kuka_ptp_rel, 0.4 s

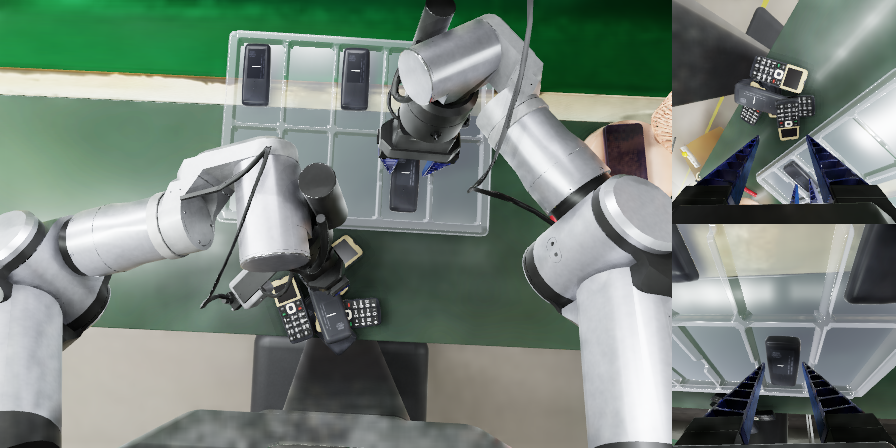R joints -65 -21 58 -45 -74 84 -57, 359 -109 23, -24 7 -97, -2 -100 -7, 55. L joints -45 32 -52 -115 63 98 -119, 199 28 106, -25 -11 -96, 73 63 -27, 70. Camera 218 5 854, 5 0 -100, 5 -100 0

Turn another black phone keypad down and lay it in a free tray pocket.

R: PTP_REL {A1 -1.01, A2 -0.53, A3 2.91, A4 0.06, A5 -2.78, A6 -1.15, A7 0.26}
R: GRIP(55.5)
L: PTP_REL {A1 -1.48, A2 0.63, A3 -1.97, A4 0.34, A5 1.03, A6 -3.36, A7 -3.31}
L: GRIP(69.8)
